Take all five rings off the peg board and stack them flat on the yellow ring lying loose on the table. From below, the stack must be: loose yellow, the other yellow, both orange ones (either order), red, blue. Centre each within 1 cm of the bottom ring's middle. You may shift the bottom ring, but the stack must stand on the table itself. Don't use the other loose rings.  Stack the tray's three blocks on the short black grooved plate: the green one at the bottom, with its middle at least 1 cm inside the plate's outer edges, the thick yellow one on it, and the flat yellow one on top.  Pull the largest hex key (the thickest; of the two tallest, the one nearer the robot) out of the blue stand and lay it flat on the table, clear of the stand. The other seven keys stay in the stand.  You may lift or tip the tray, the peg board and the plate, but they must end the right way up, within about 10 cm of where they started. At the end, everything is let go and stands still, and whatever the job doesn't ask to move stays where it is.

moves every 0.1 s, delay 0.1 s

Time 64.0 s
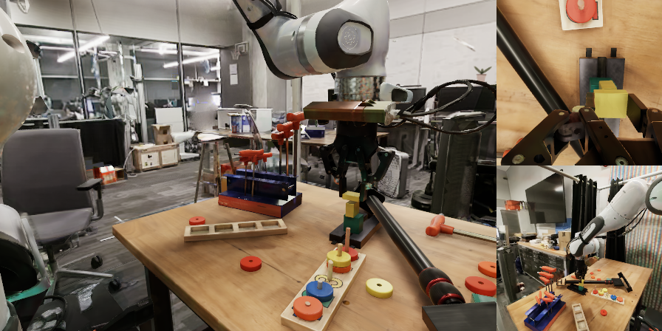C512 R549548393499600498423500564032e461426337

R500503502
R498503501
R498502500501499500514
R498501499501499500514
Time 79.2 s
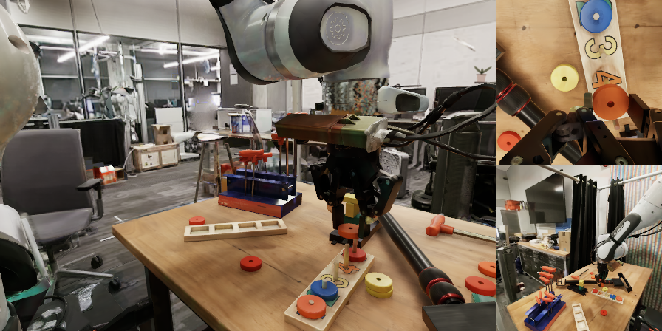C512 R538551358502600501436500577036e455415312

R523523470
R517524481
R512523490
R507516496
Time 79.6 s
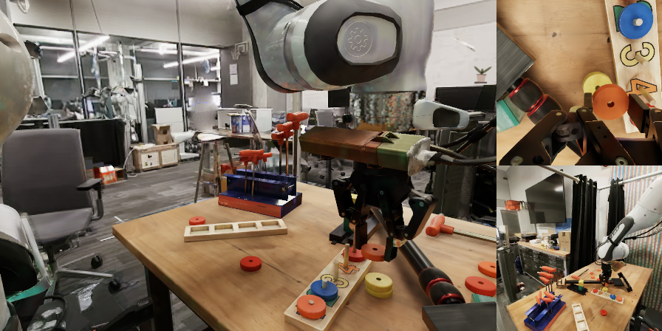C512 R543556350500600501437499578036e458417316

R504509499
R502503500
hold
hold
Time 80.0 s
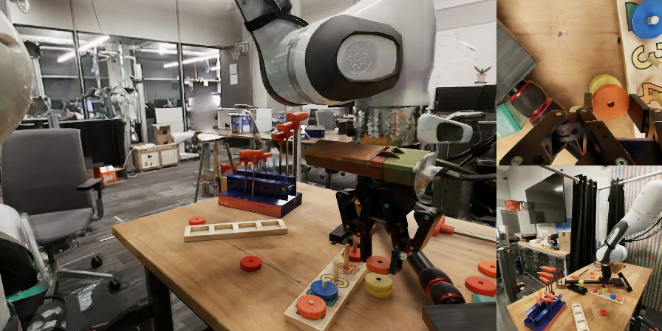C512 R544559350500600499437501577036e459418320

hold
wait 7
R499505500
R499510500
R499512499
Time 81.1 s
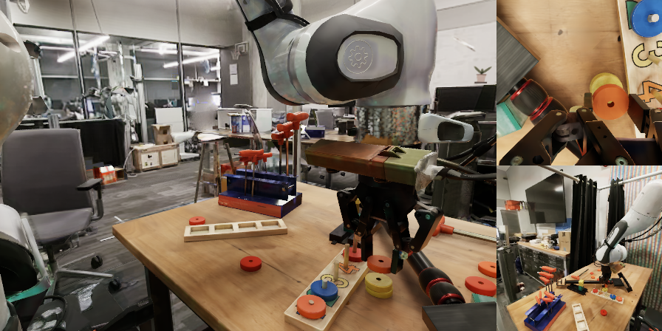C512 R544559350500600500437500578036e459419321

R500514498
R500513498
R500511499
R500509499
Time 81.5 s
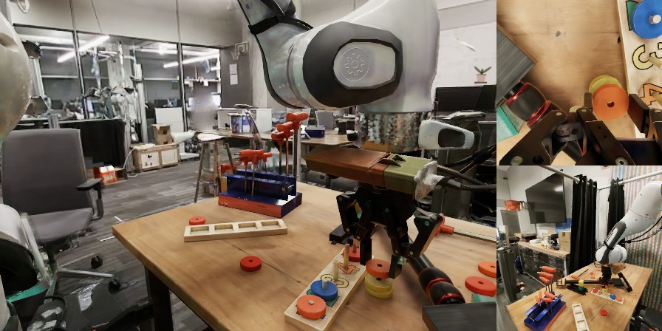C512 R544561350500600501437499578036e460419322

R501507500
R501506499
R501506499
R501505499
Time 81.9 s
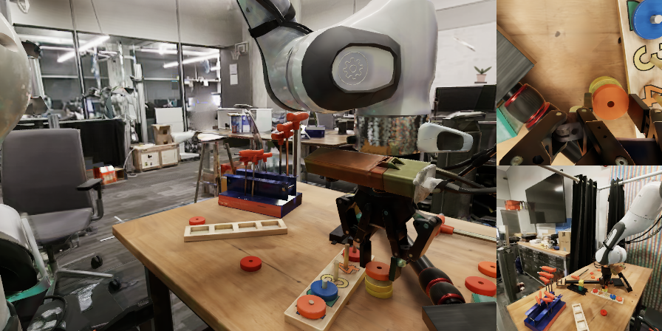C512 R544562350500600500437500577036e460420323

R500504499
R500503500500500500514
R500501500500500500514
R500500500500500500514
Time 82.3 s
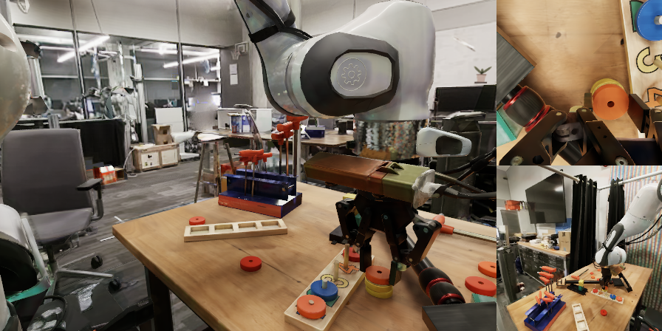C512 R544563350500600500437500577041e461420324

R501499500500500500509
R498494500
R496489499
R496482499
R496475499
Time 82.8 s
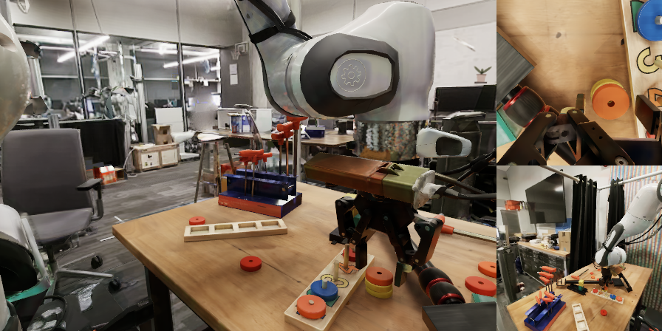C512 R545563350501600499436501577050e460420323

R487472496
R477472493
R450477481501503503500
R426481471502504503500
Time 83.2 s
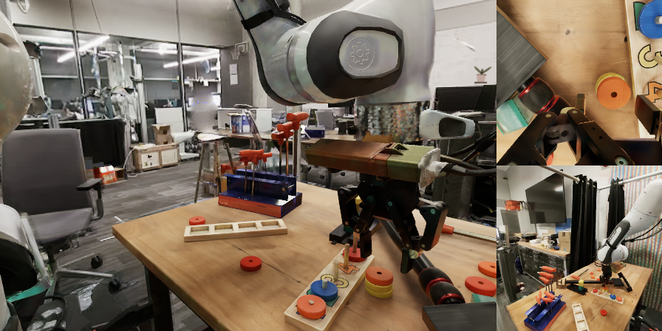C512 R544557347503600497436504577050e457417313

R415489468503504503500
R413493471505504503500
R433500481506503502500
R454505489505503501500
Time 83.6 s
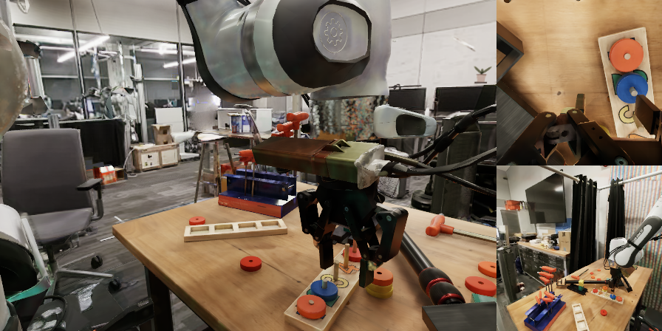C512 R523556338500600497438502578050e450414295

R475505496503502500500
R487504499
R494502500
R497500499
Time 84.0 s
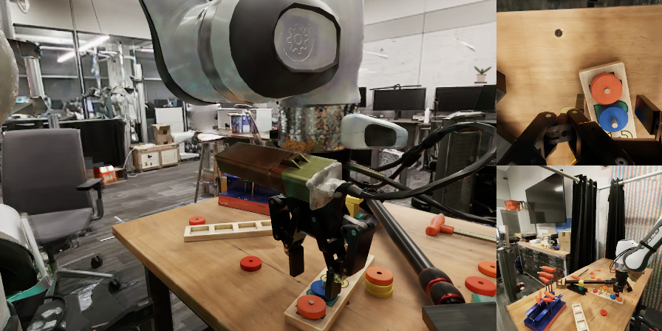C512 R517558337499600501439499579050e446414288

R497500499
R497500499
R497500499
R498499500
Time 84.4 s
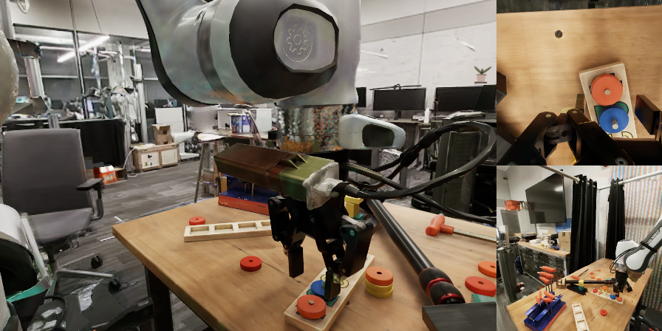C512 R517558337500600499439501579050e446414288

R498499501
R499498501
hold
hold
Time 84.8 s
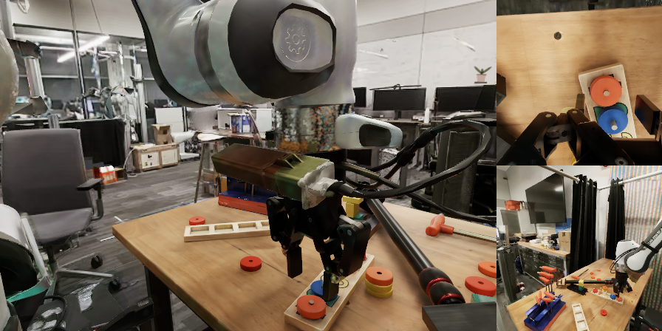C512 R517558337500600500439501580050e446414287

hold
hold
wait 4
R500510498
R500518498
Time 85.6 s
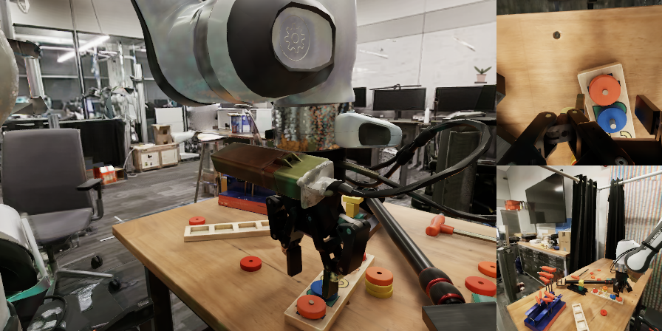C512 R517558337500600500440500580050e446414287

R500522499
R502524501
R503519501
R505514501
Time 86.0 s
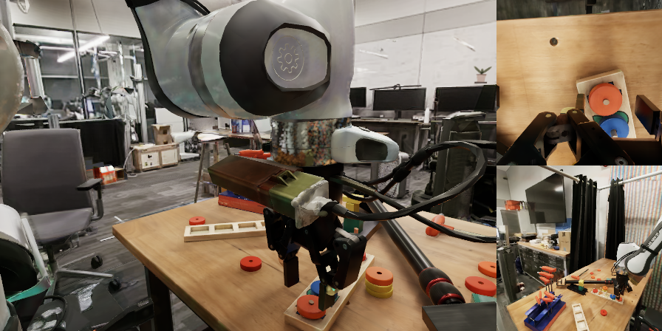C512 R515562337500600500440499580050e448414290

R505509501
R506506501
R506504502
R506504502
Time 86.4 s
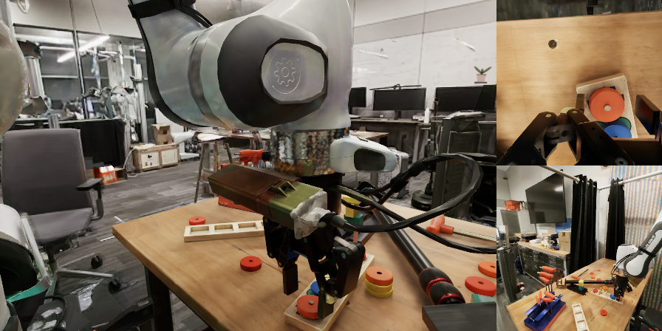C512 R516564336500600500440500580050e450414294

R505503501
R504503500
R503502500500499500460
R502501500500500500460
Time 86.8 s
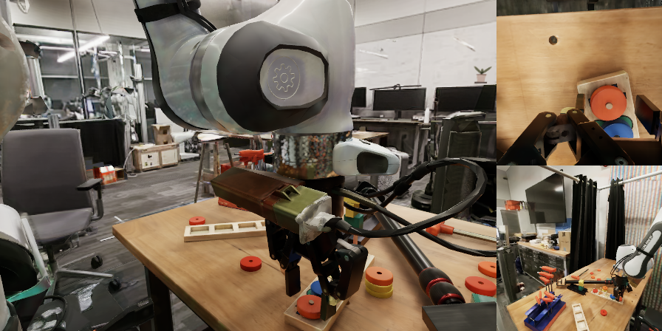C512 R517565337500600500439500579047e451414295

R501500500500500500460
R500500500500500500462
R497495499500500500465
R495490498500500500465
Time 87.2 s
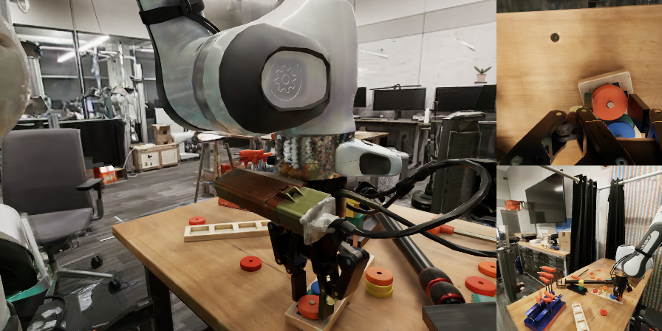C512 R517565337500600500439500579036e451414296

R495481498500500500465
R494472498
R498469501
R503468502
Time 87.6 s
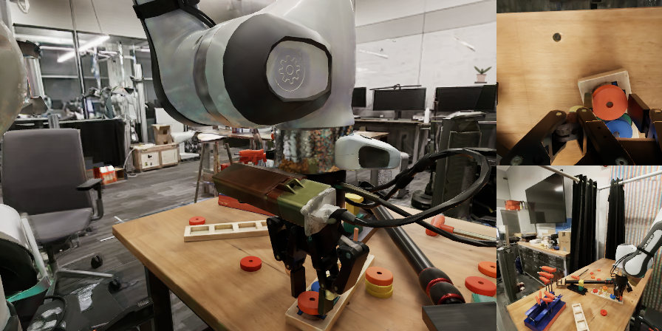C512 R517561337500600499438501578036e449414293

R522472511
R539477517
R555481526
R566486531
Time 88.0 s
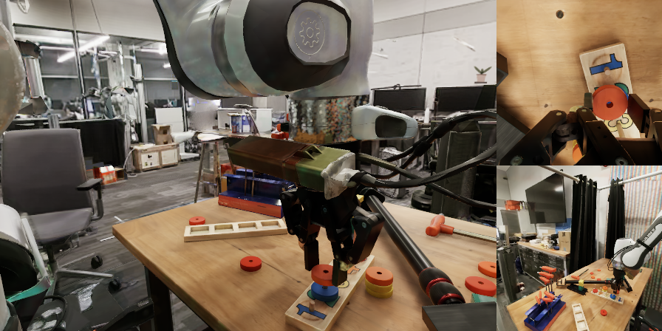C512 R525554342501600504440498580036e449414293

R562496527496500501490
R555506521494499501490
R536515511494499501490
R522519503494499502490
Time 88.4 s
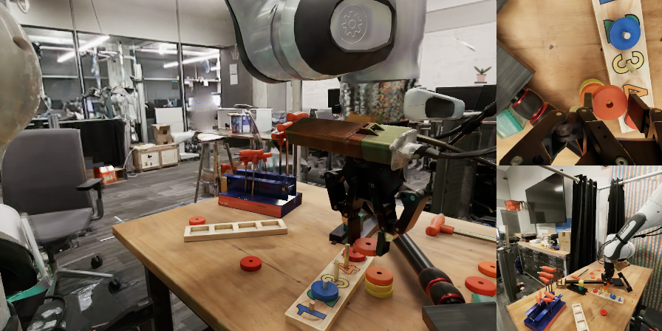C512 R542552350502600504440498580035e455415308

R509515499495500502490
R503509499497500502490
R499503500
R498499501
